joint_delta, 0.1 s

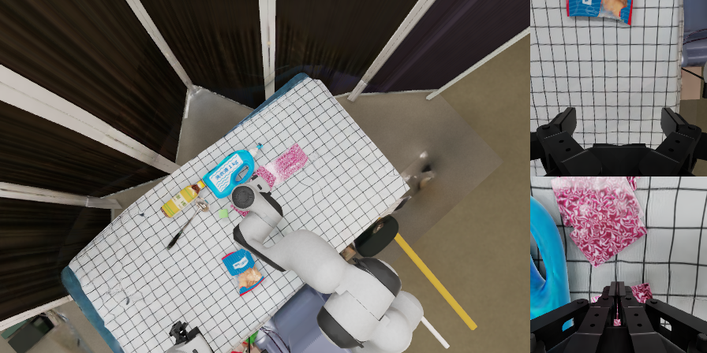R joints 7 26 3 -119 -4 146 57, 583 -148 70, 2 -2 -100, -100 -1 -2, 1. L joints -1 -42 0 -154 1 112 46, 325 248 309, 0 1 -100, -100 3 0, 85. Camera 508 -176 1351, 8 -6 -99, -60 -80 0

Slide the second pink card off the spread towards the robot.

R478503507510514482463499
